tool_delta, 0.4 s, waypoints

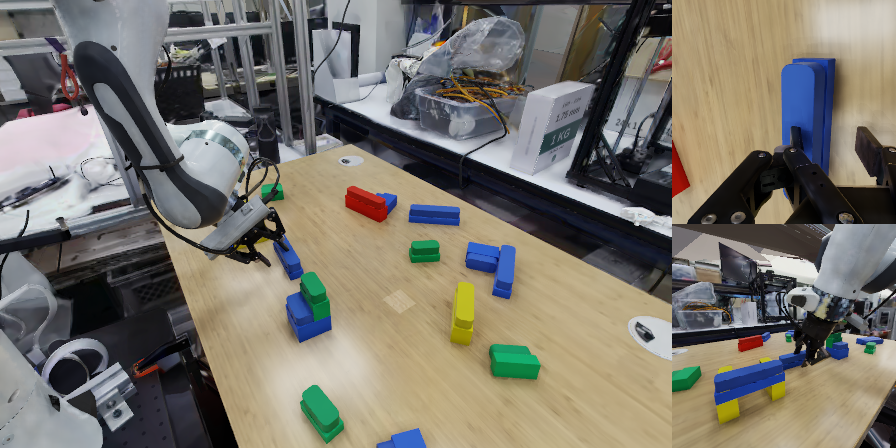R -157 473 597, 46 87 19, -79 49 -36, 46. Camera 508, -3 56 83, 100 5 0

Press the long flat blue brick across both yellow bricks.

R500475481477498498501
